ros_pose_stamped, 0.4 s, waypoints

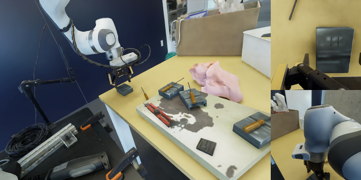R 548 276 41, 0 -1 -100, -100 -2 0, 87. Camera 294 -361 377, 39 78 -49, 81 -55 -22
pose: {position: {x: 0.5478, y: 0.2763, z: 0.0413}, orientation: {x: 0.715, y: -0.699, z: 0.003, w: 0.003}}
gripper: {position: 0.0866}

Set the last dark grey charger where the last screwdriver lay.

pose: {position: {x: 0.5459, y: 0.2756, z: 0.0379}, orientation: {x: 0.714, y: -0.701, z: 0.002, w: 0.002}}
gripper: {position: 0.0870}
